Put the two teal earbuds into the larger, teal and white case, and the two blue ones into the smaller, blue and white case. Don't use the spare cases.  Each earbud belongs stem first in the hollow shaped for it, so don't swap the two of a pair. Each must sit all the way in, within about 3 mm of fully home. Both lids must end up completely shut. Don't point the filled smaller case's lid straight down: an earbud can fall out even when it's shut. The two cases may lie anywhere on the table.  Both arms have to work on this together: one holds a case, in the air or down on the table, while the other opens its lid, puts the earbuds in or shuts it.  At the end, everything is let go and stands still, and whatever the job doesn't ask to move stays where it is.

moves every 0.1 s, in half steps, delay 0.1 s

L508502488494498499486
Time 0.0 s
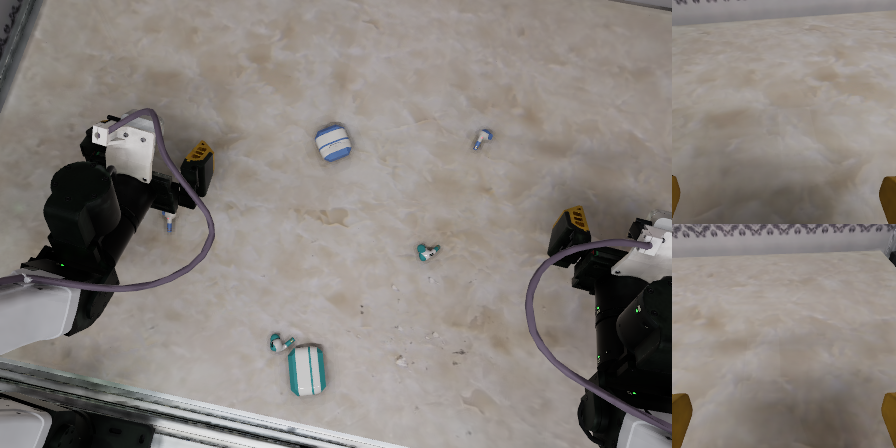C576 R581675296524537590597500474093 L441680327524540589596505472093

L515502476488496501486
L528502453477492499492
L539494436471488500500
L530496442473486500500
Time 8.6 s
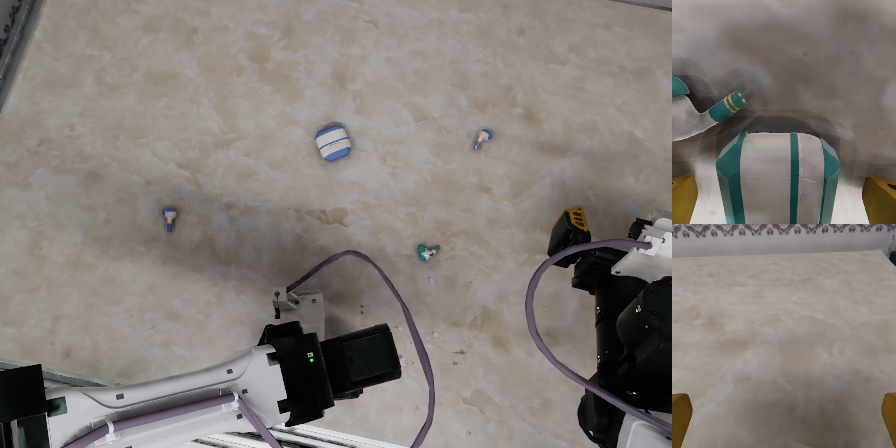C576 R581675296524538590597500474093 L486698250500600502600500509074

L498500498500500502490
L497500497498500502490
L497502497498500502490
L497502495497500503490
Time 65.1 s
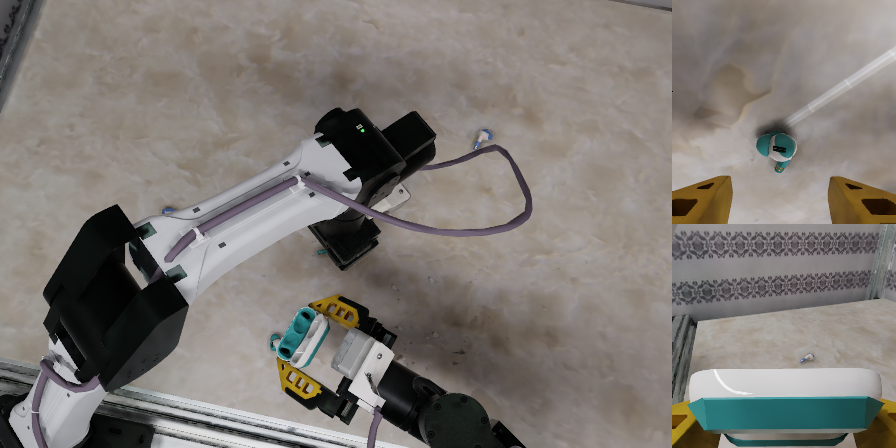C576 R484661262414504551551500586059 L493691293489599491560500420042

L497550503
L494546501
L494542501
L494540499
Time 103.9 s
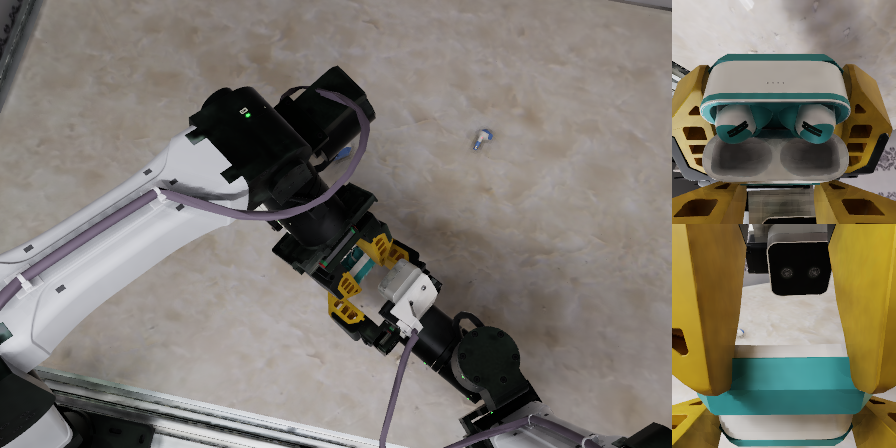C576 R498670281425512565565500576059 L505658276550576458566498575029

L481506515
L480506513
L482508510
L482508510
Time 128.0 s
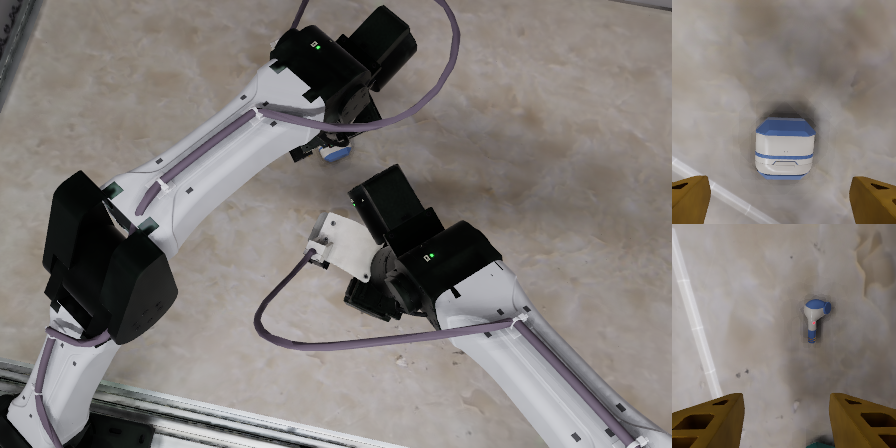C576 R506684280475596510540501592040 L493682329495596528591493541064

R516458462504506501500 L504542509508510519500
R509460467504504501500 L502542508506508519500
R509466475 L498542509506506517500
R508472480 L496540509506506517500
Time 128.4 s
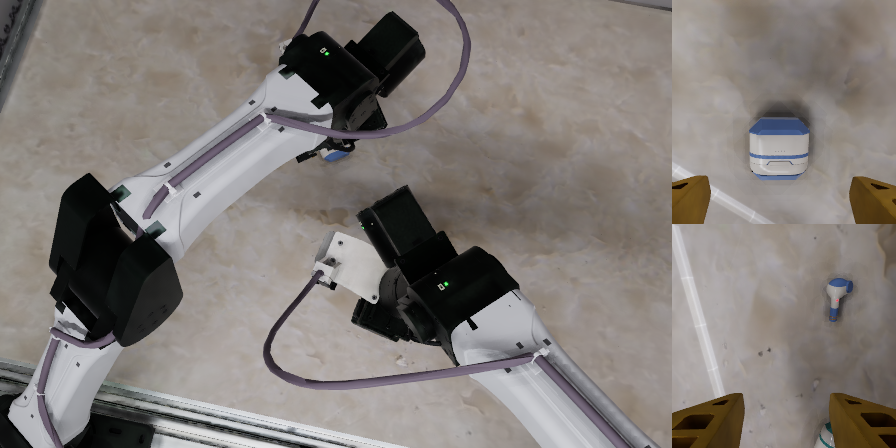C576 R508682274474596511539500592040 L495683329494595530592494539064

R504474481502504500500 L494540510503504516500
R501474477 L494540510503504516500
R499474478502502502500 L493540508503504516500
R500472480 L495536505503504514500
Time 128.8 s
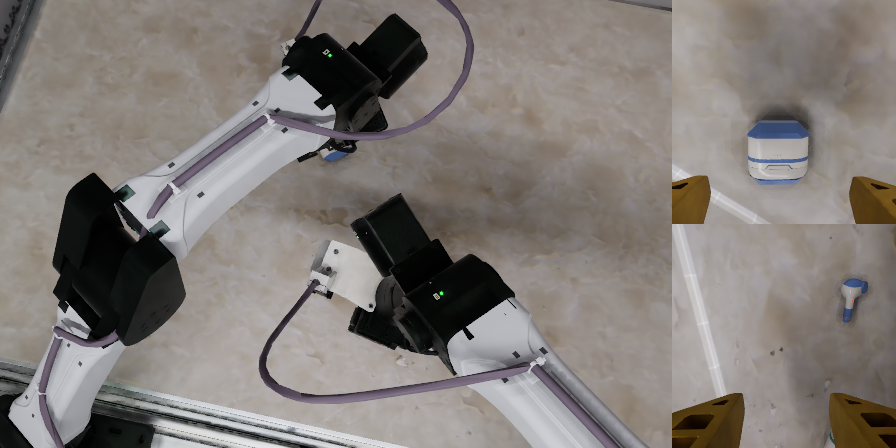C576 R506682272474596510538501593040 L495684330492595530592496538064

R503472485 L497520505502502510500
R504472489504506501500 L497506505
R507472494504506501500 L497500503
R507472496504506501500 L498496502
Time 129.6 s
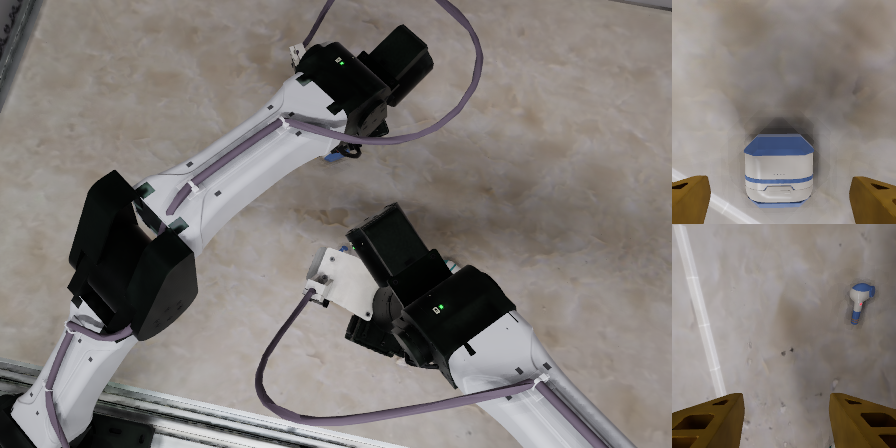C576 R505679270473596511538500593040 L495687331488594533593499536064

R507498496
R506504499
R504506501
R504504501 L498502498
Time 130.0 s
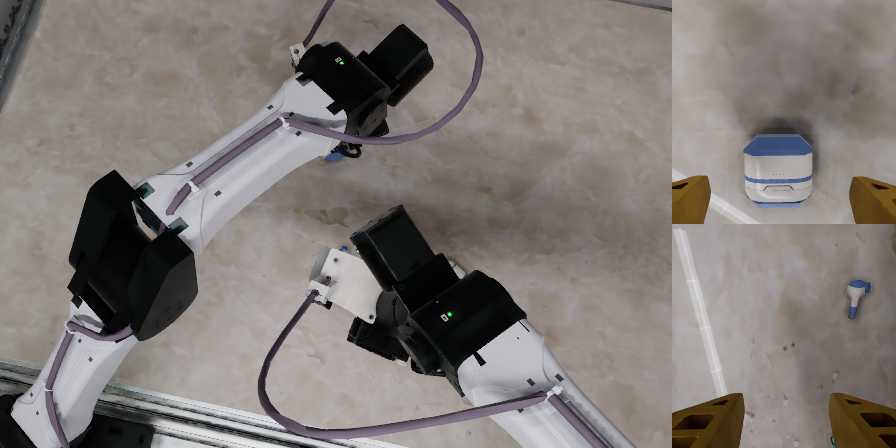C576 R506678270473596512539500592040 L495687331488594533593499536064

R502504502 L497502497
L497502497
L497502497
L498502498
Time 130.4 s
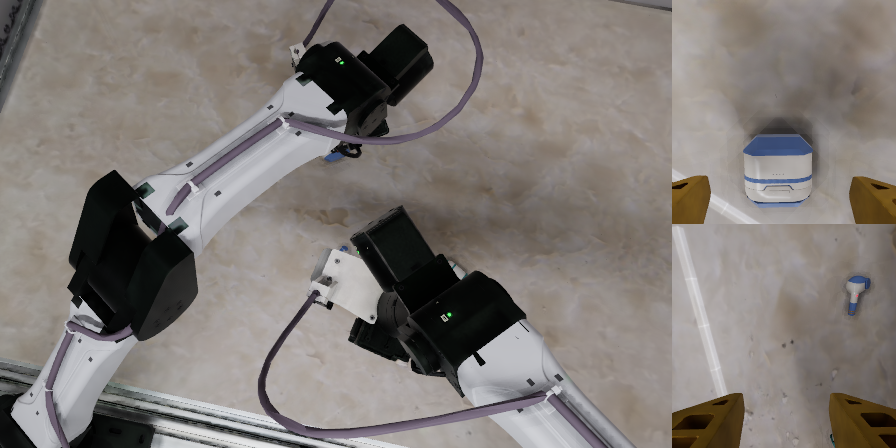C576 R507678270474596512540500592040 L495687331488594533593499536064

L497516497
L499528496
L499540494
L501546496
L503542497500498500500
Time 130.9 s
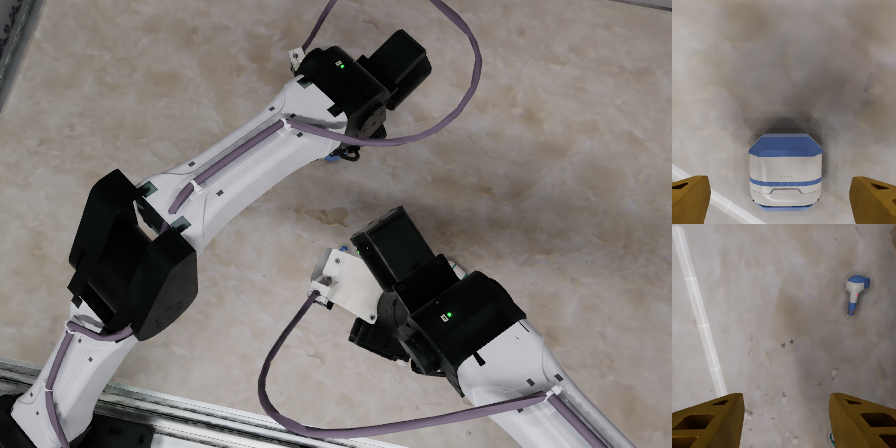C576 R507678270474596512540499592040 L494690330487594531593501536064

L506536501
L506534499
L504532499
L503526497
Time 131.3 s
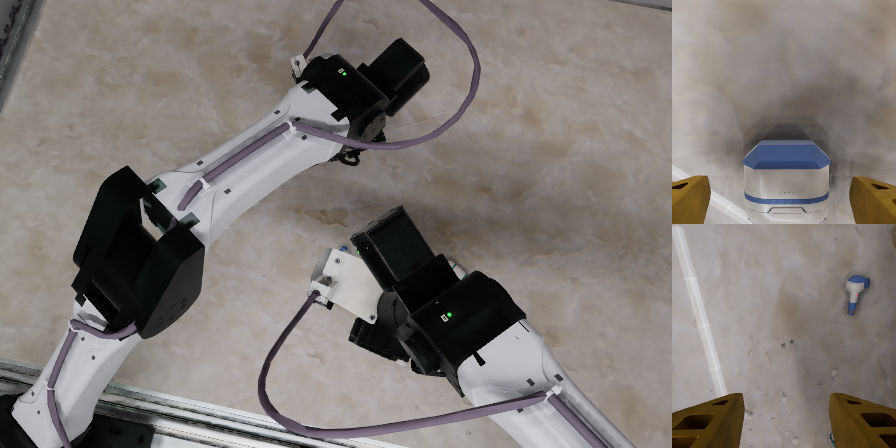C576 R507678270474596512540499592040 L494694330487594531593501536064

L503526497
L503528497
L503526497
L503522497
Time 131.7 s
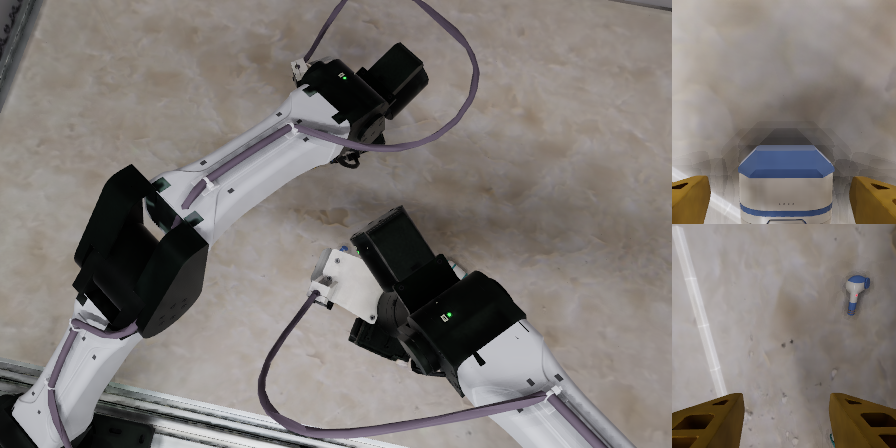C576 R507678270474596512540499592040 L494696330487594531593501536064

L503516497
L501514496
L501514496
L501514496
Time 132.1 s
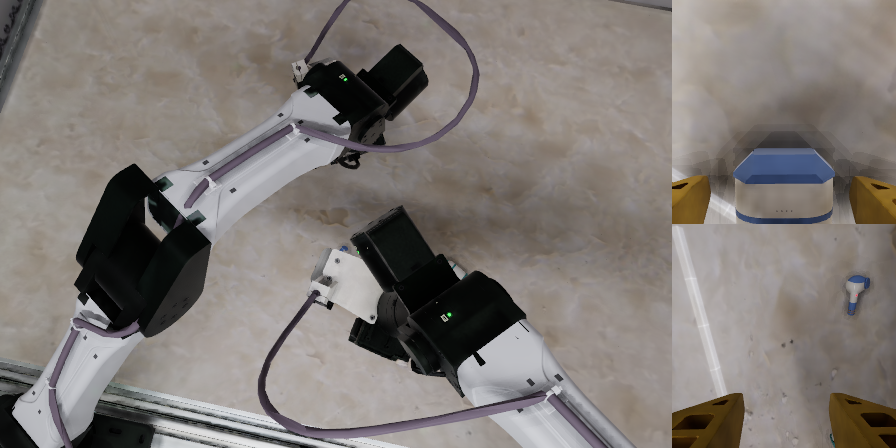C576 R507678270474596512540499592040 L494697330487594531593501536064

L503508497
L504504499
L503504497
L502502498
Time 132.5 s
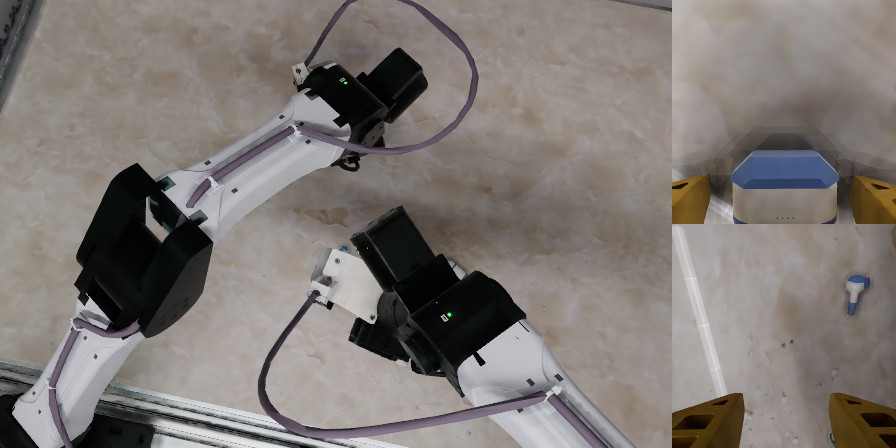C576 R507678270474596512540499592040 L494698330487594532593501537064

L500502498
L500504498
L500504498
L500502498
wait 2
L500504498
L500502498
L501500494493500497500
L502498491489500496500
L507494484478500493500
L512488479468500487500
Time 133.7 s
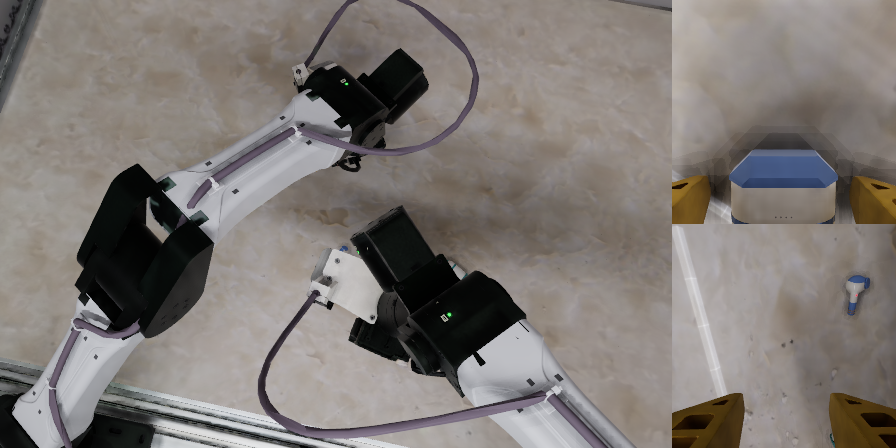C576 R507678270474596512540499592040 L495698330487594531593500537064

L511486475462500486500
L506484470460500486500
L494486475465500489500
L489488478470500492500
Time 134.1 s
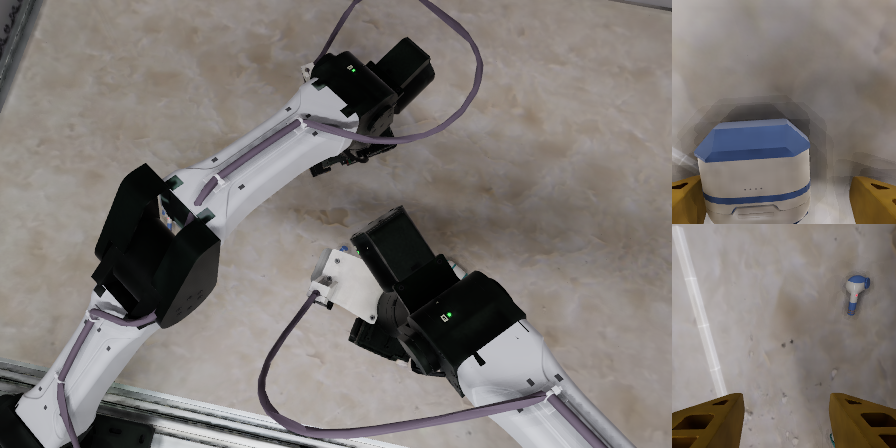C576 R507678270474596512540499592040 L499698328494598519593499537064

L487490480474500495500
L490490484476502495500
L490490484478502495500
L490492484478502495500
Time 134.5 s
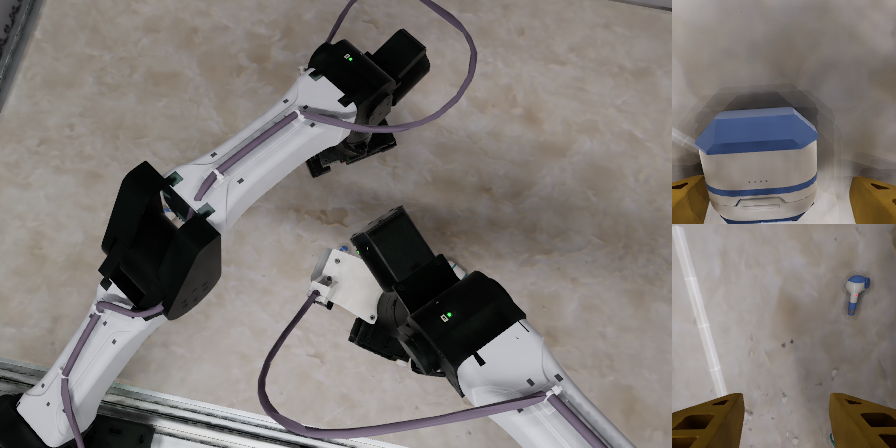C576 R507678270474596512540499592040 L499698326496599511593499537064

L488494484478502495500
L489494486478502495500
L489494486479502497500
L491494486481502498500
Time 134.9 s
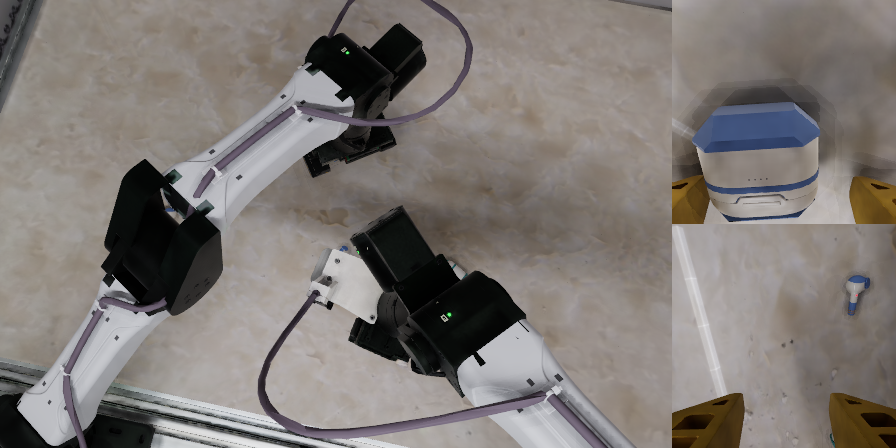C576 R507678270474596512540499592040 L499698326498600507593499537064

L489494486483502498500
L489494486485502497500
L489494486487502497500
L489494486487502499500
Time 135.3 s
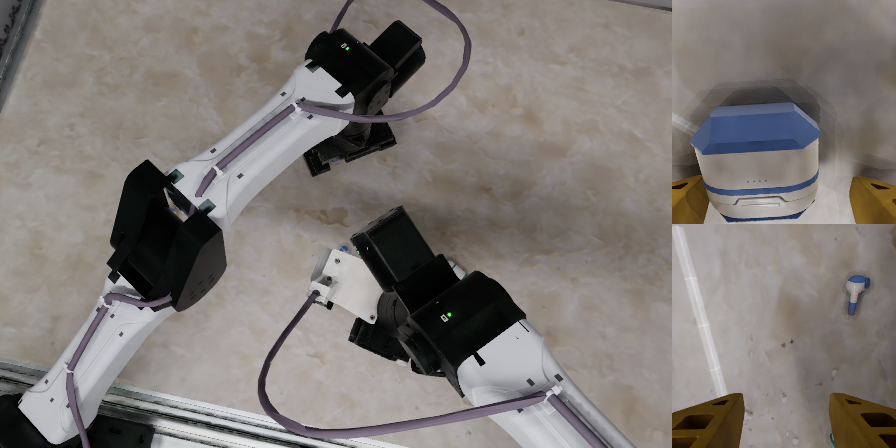C576 R507678270474596512540500592040 L499698325499600504593500537064

L489494488487502499500
L490494490492500500500
L493494497
L494494501
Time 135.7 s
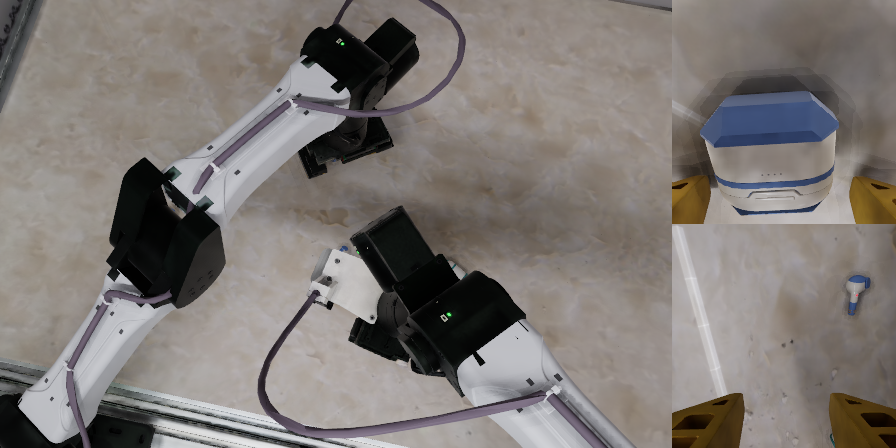C576 R507678270474596512540500592040 L499698324500600498593500537064

L496494501
L496496501
L496496501
L496496501
L496496501
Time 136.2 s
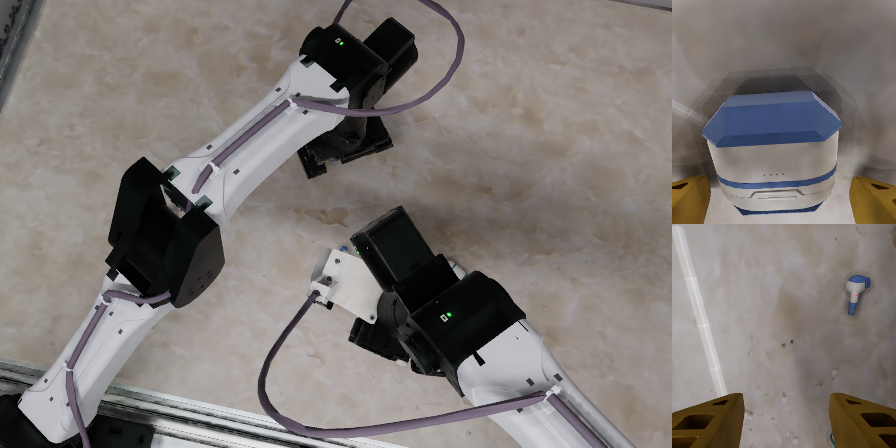C576 R507678270474596512540500592040 L498698323500600498593500537064

L498496500
L498496502
L498496502
L500496502
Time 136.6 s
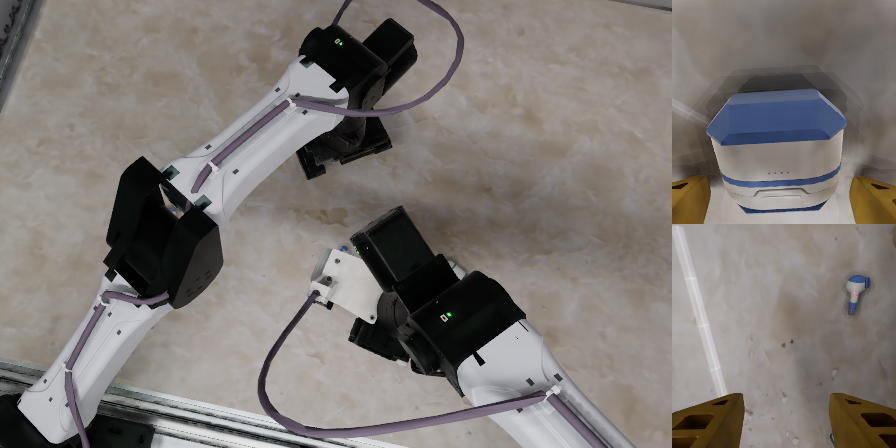C576 R507678270474596512540500592040 L498698323500600498593501537064

L499494504
L497494507
L498494509
L496492511
L496492511
L499492513
L505494513
L509494514
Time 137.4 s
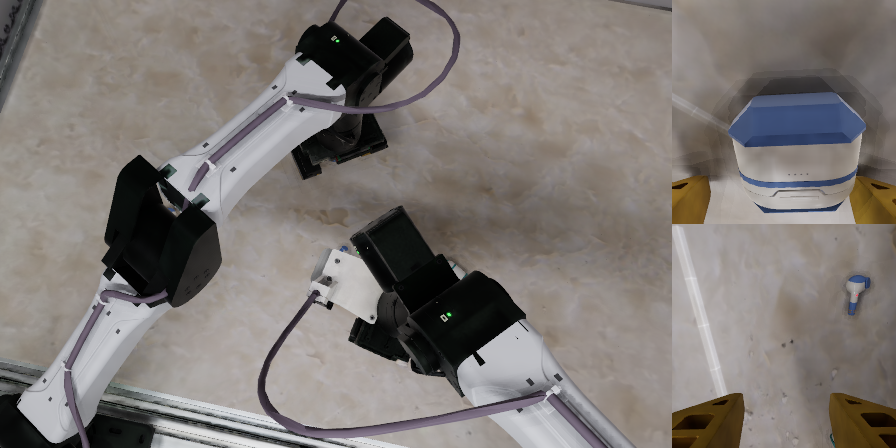C576 R507678270474596512540500592040 L497698323499600496593502537064

L509496512
L509496514
L508500510
L506504507
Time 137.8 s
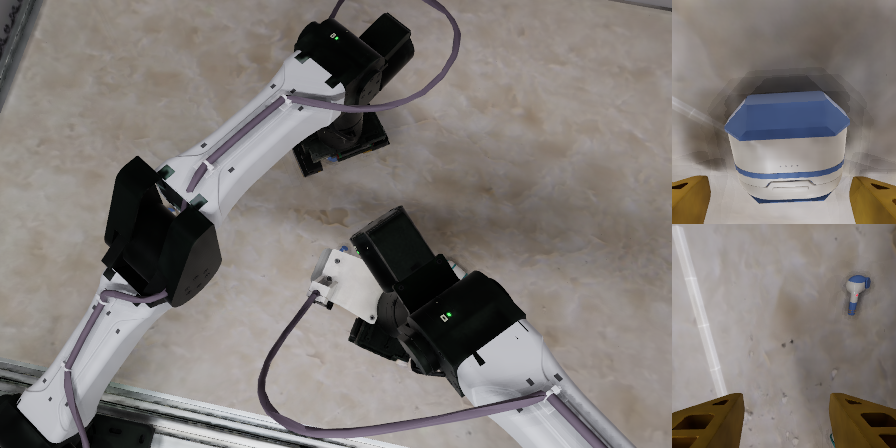C576 R507678270474596512540500592040 L498696324500600498593500537064

L500512502
L498514500
L498508500
hold
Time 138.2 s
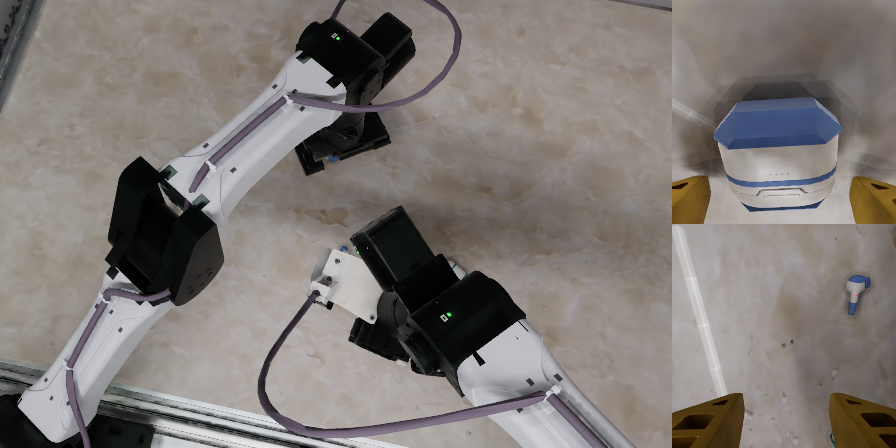C576 R507678270474596512540500592040 L498697324500600498593501537064

L500496502
L500496502
L500496502
L502496502
L502496502
L502496502
L502496502
L502496502
L502496502
L502496500500492500500
L502496500500484500500
L502496500500484500495
L502500498500488500495
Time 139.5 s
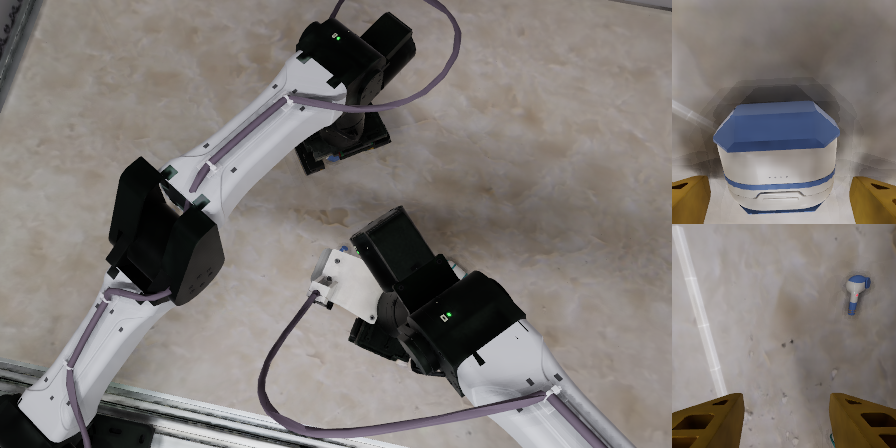C576 R507678270474596512540500592040 L498697325500600499592500538063

L499502496498490500493
L499502496498492502493
L499502496498492502493
L499502496498494502493
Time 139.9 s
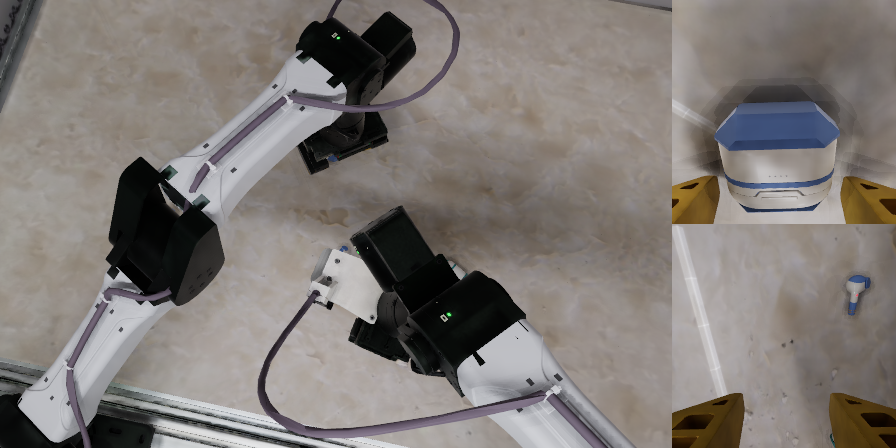C576 R507678270474596512540500592040 L498697325500600499591500541054

L499504494498496502493
L496506493497496503493
L497506495497498503493
L497506495498500502493
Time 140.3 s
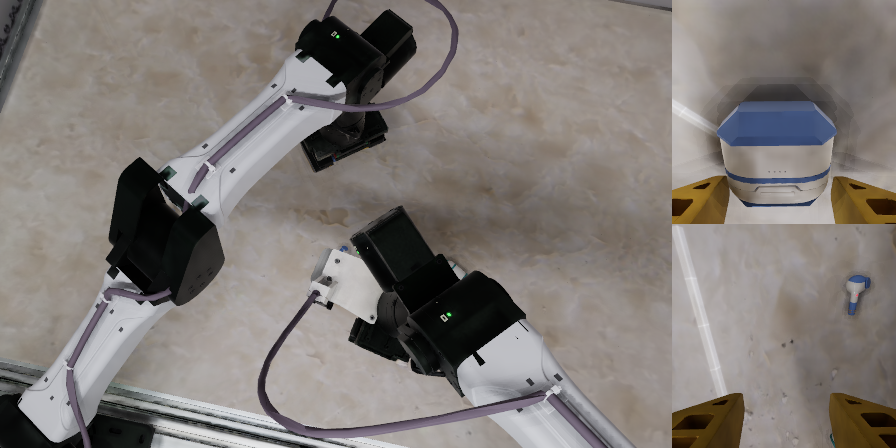C576 R507678270474596512540500592040 L498696325500600499590500543045

L499506496498500500493
L498506498498500500495
L498506498498500500495
L497494495498502500506
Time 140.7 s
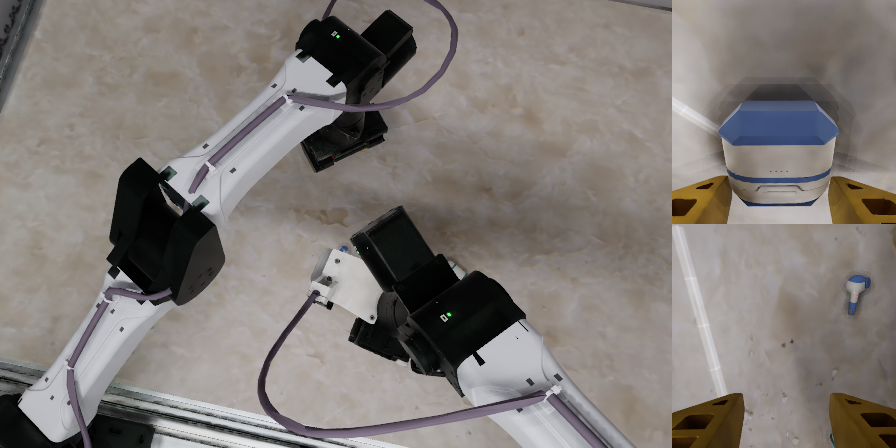C576 R507678270474596512540500592040 L498696325500600499590500543043

L496482493
L492466490
L489450488
L489438486
L494428491
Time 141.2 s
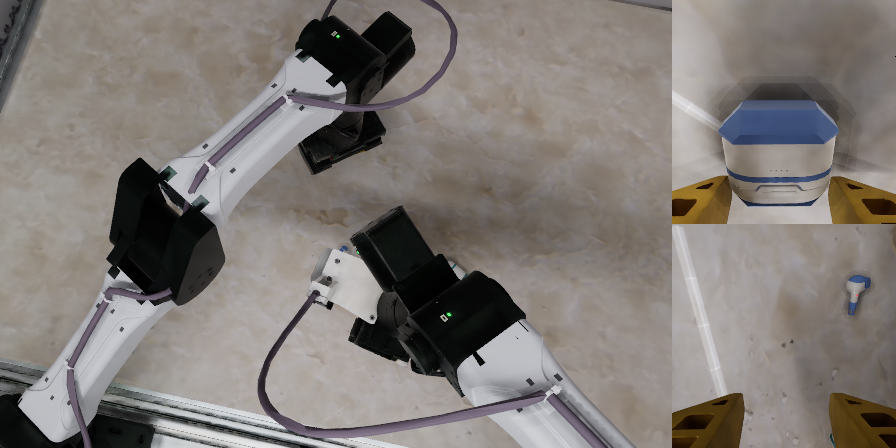C576 R507678270474596512540500592040 L497696323498600497590503543043

L499434496505502495500
L502442502505500495500
L502450502505500493500
L505452505507500492500
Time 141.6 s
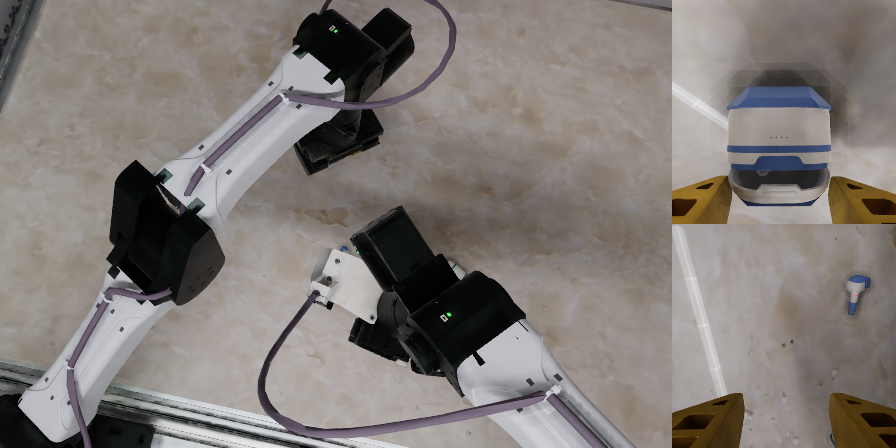C576 R507678270474596512540500592040 L496692322497600496590505543043

L502466502505502495500
L502466502505502495500
L502466502505502495500
L502468502505502495500
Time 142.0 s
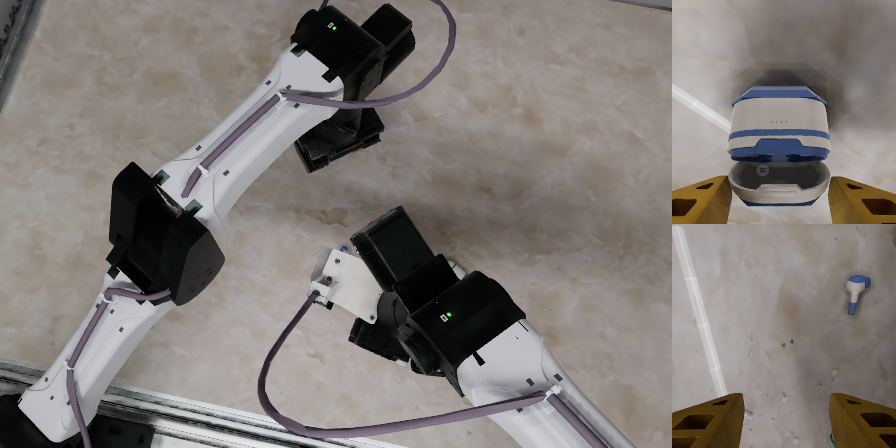C576 R507678270474596512540500592040 L496691323498600496590504543043

L504476501
L502490500
hold
L502506500
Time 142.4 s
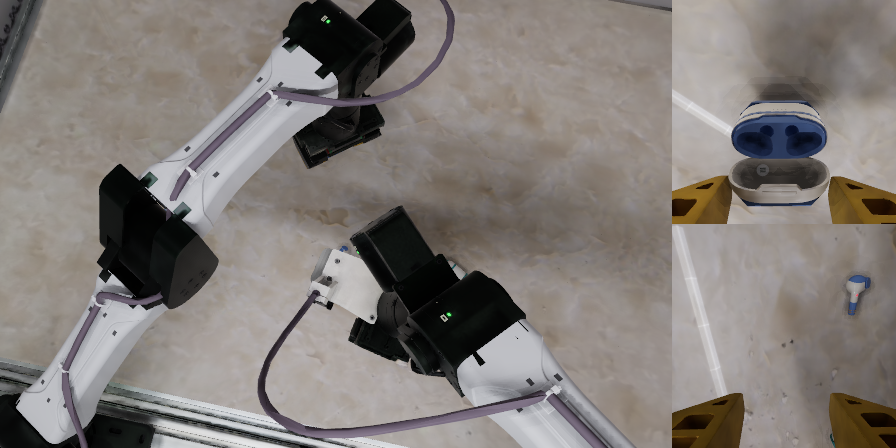C576 R507678270474596512540500592040 L496687323499600498590501543043

L505502503
L505500505
L505500505
L505500505
L505500503
L505500503
L505500503
L503500503
R490500502504502501522 L492490483494496493500
R480500504509504504522 L479480462485492487500
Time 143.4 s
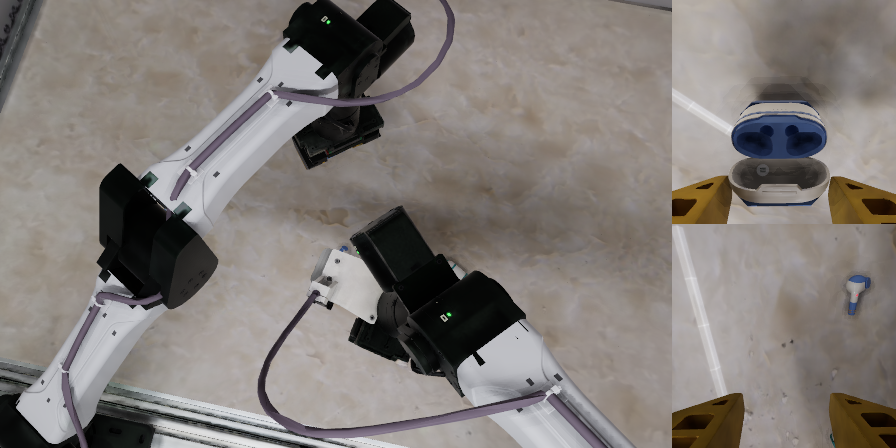C576 R507678270474596512539500592046 L496687322499600498590502543043

R465500510517508511511 L468466438480486482500
R454498516526514515500 L471450435479482472500
R454492525529518518500 L477452444481480471500
R446480533534522525500 L481462441479478472500
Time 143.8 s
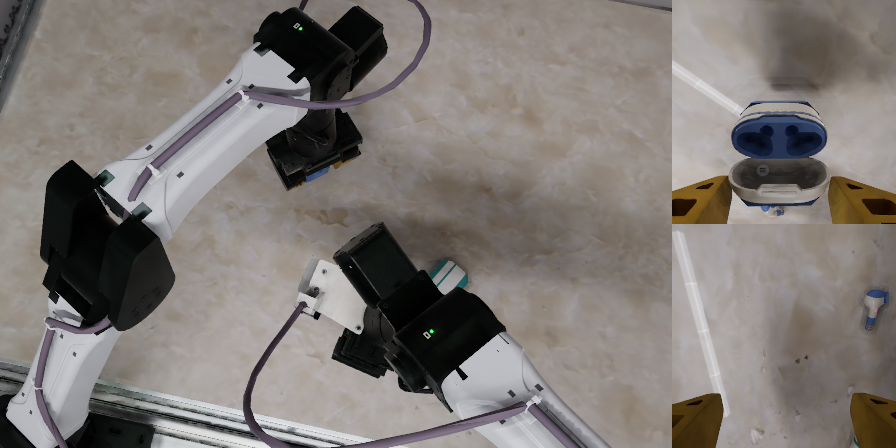C576 R502681267472595514540498592062 L489682313504599488589502546043

R442470542539524530500 L479474433475478473500
R442464542540524532500 L476480430472478475500
R438456544539524536500 L475478426474478473500
R439452546540526540500 L477476425474476473500
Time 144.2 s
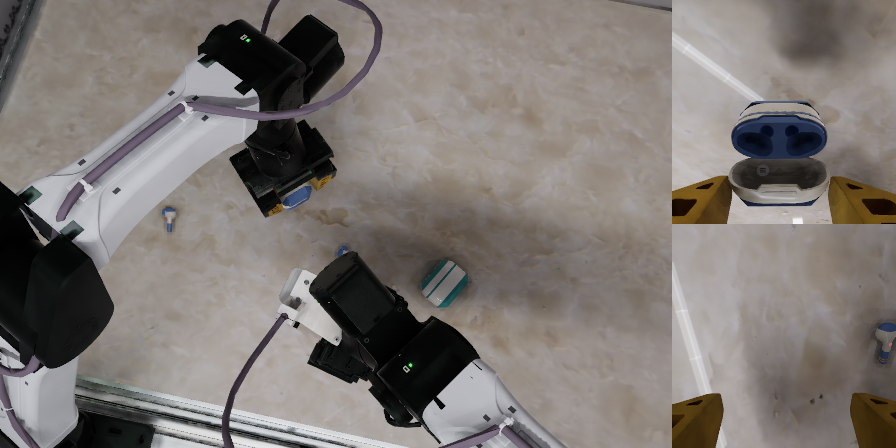C576 R495685268466591525546493589062 L484678303515597479585498552043

R441450546538526541500 L476478421474476473500
R438448544536526543500 L478480421472476474500
R439444546534526544500 L479486423474478475500
R444446545532526542500 L480490427474480477500
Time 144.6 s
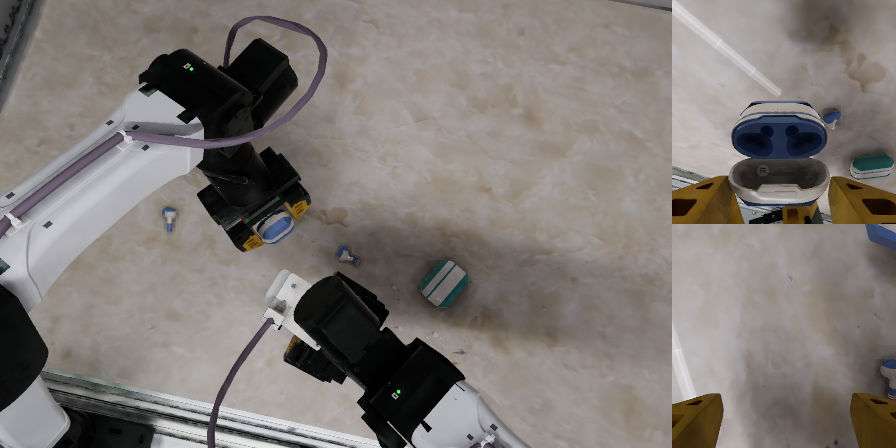C576 R487685269458583537554490584062 L478674291527592471580495559043

R456452541527522537500 L487492443477482480500
R461458537524520534500 L493492452480484484500
R465466535521518532500 L495496458482484485500
R468472530519518529500 L493496459481486488500
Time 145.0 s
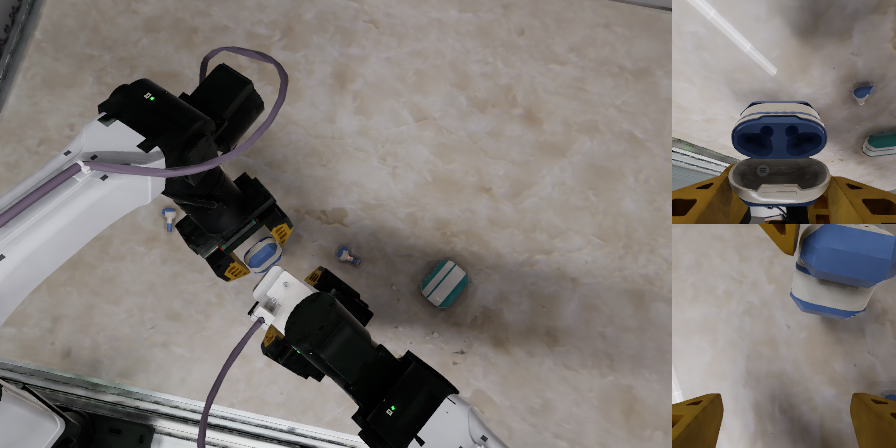C576 R481682272450573547561491579062 L474673283535588467577493564043

R471474527516516527500 L492496463483486487500
R475472526516514525500 L495496468483488489500
R477470526515514523500 L495498468484488491500
R481472525515512519500 L498498474486488493500
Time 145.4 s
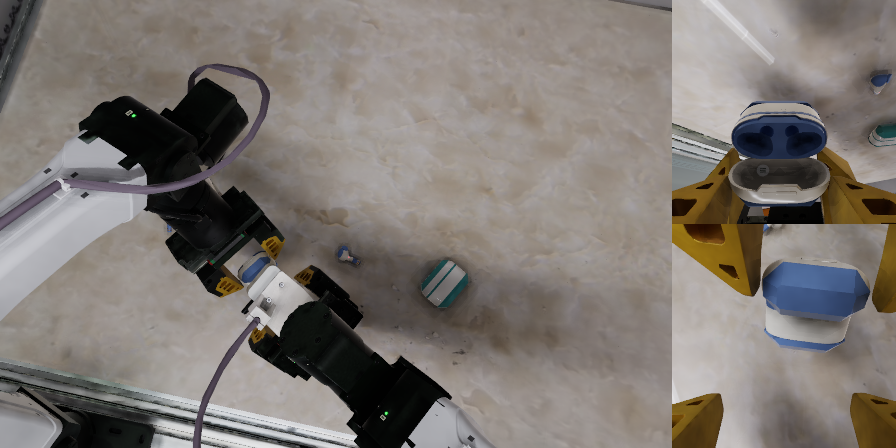C576 R478682273447568551564493576062 L473672279539585465575493566043

R480474523515512519500 L500500480487490495500
R480476523513514522500 L500500484489490494500
R482478520513514522500 L501500485489490494500
R486476520512512518500 L499500486487490497500
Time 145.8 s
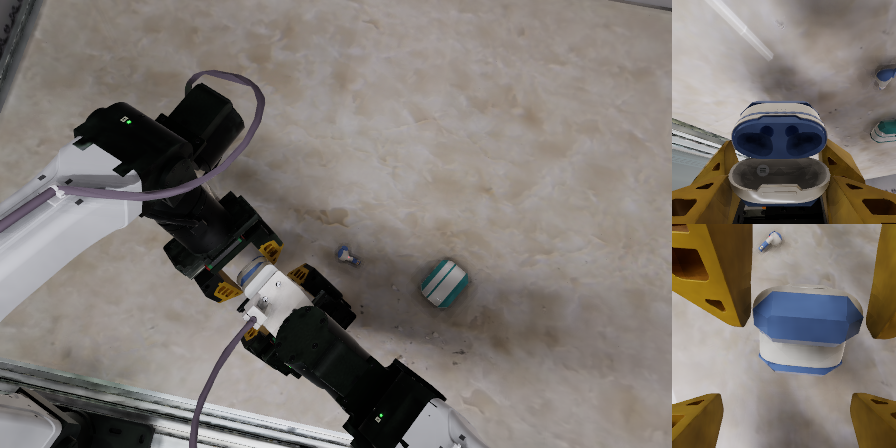C576 R475682274445564554566495575062 L472672278541584465574492566043

R490474519512510516500 L499500486487492497500
R492472520511508514500 L499500488489494498500
R494476518511508512500 L500500490491496498500
R496478517510508510500 L500500492
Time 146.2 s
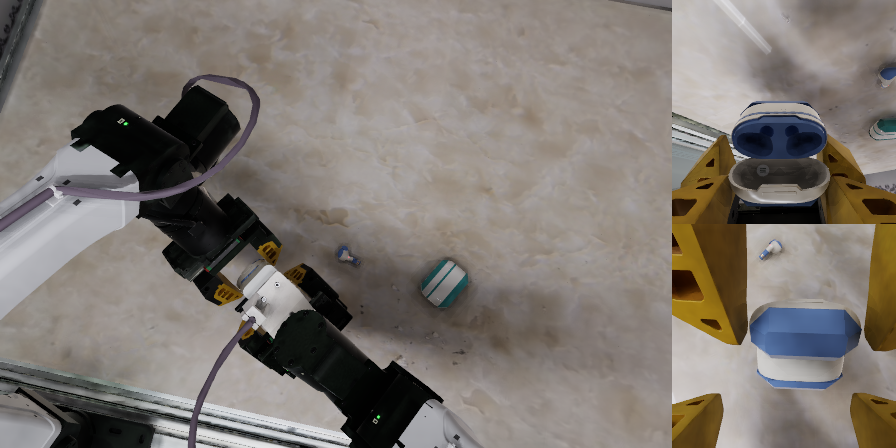C576 R474681274444562555568496574062 L472672277543582463572494569043

R496480517508508510500 L499498496
R497480515508506508500
R496484511506504507500
R497490507505502505500
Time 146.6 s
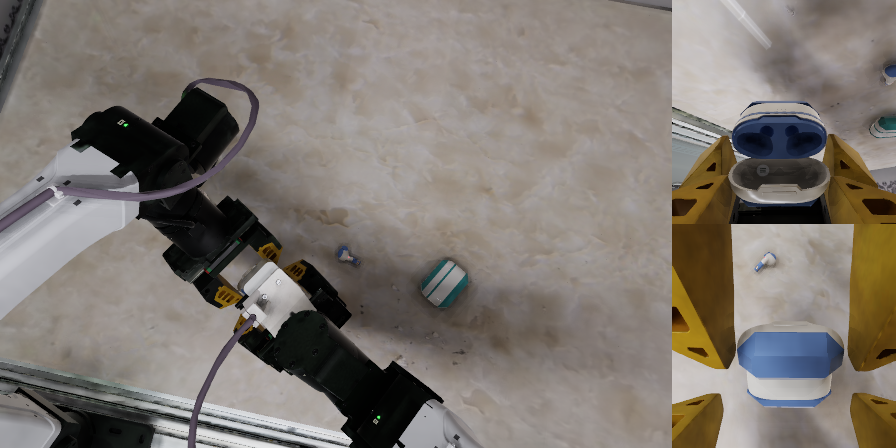C576 R474680276443559558569496572062 L473672277544581462571494570043

R499494504
hold
hold
hold
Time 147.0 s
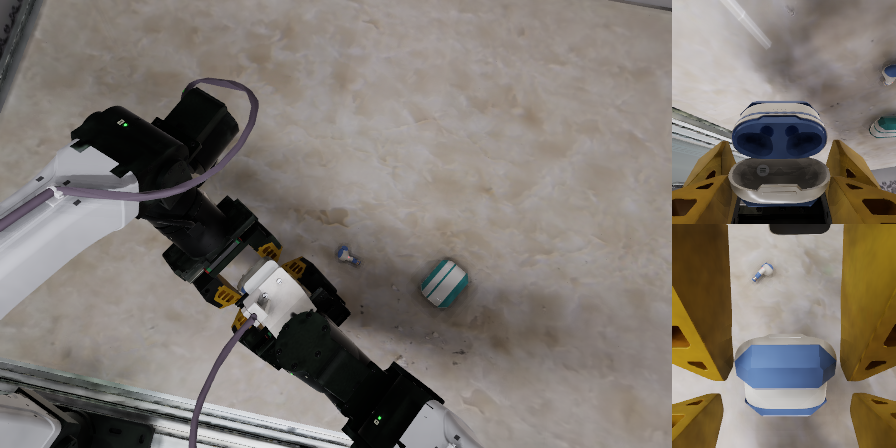C576 R474679276443556560570496571062 L473672277544581462571494570043

hold
R498502500
R497506503
R495508505500500502500
R492506508
R490502510503500505500
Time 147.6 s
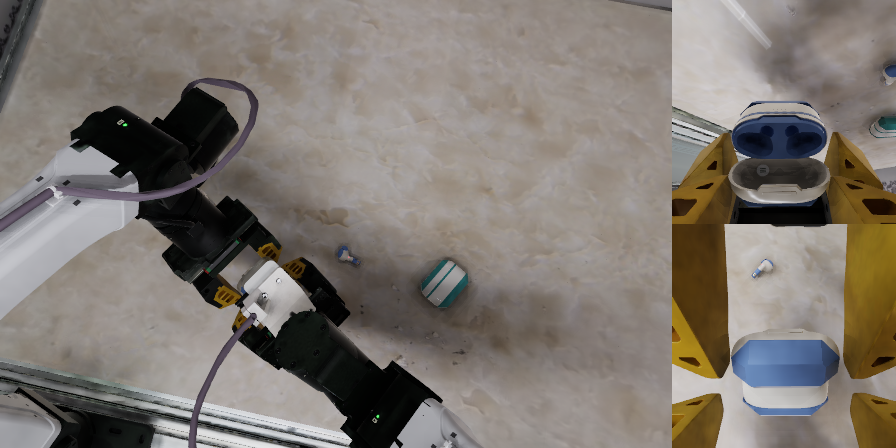C576 R473680277443557559570496571062 L473672276544581462571494570043

R488500511505500505500
R488498511505498505500
R488498511505498505500
R489498513505498505500
